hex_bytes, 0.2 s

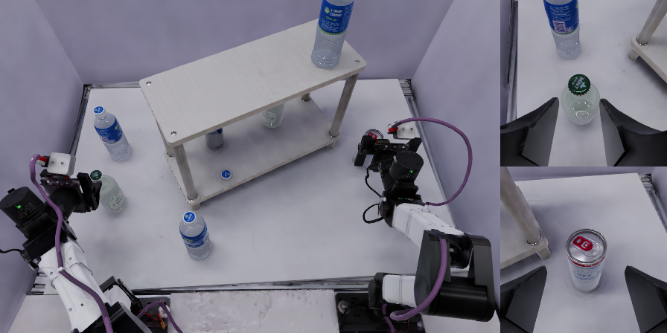R 346 794 563, 4 19 98, 100 0 -4, 84. L -386 754 427, 11 30 95, 99 0 -12, 43. Camera 942, 0 85 53, 100 0 0

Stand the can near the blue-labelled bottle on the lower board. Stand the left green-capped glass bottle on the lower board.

7C58018497FB8537E70A77497CC8678318458380D4
